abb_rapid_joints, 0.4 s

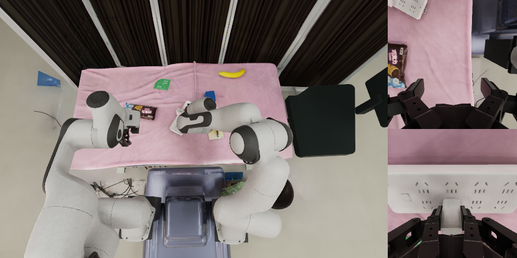R joints -14 37 38 -129 10 180 76, 556 32 57, 23 44 -87, -89 46 -1, 26. L joints 1 -40 1 -153 -1 113 44, 334 252 315, 0 -1 -100, -100 -3 0, 85. Camera 48 -40 1188, 34 0 -94, 3 -100 1
T_ROB_R: MoveAbsJ [-13.8,37.0,37.7,-128.7,10.1,180.0,75.7], vmax, fine, tool0;
T_ROB_R: g_MoveTo 26.2;
T_ROB_L: MoveAbsJ [0.6,-39.6,0.6,-152.9,-0.5,113.0,44.4], vmax, fine, tool0;
T_ROB_L: g_MoveTo 84.9;

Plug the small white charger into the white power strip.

T_ROB_R: MoveAbsJ [-13.1,36.7,37.3,-128.8,11.1,180.3,75.6], vmax, fine, tool0;
T_ROB_R: g_MoveTo 67.3;
